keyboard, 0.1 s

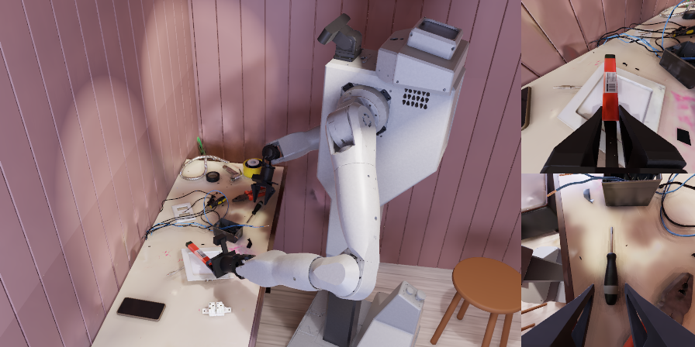R -1 1303 1695, -23 77 -60, -91 6 42, 45. L -178 1278 1301, -67 48 57, 71 17 69, 25. Base. Camera 1335, 0 56 83, 100 0 0

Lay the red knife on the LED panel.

R> f2 x1 L> a1 f2 x25
